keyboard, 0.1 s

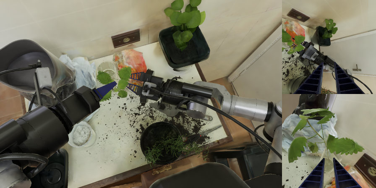R -66 719 305, -96 6 27, 22 -43 88, 22. L -74 465 180, 56 43 71, 54 -84 8, 27. Camera 840, 0 95 32, 100 0 0

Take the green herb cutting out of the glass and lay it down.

R> a9 w1 x1
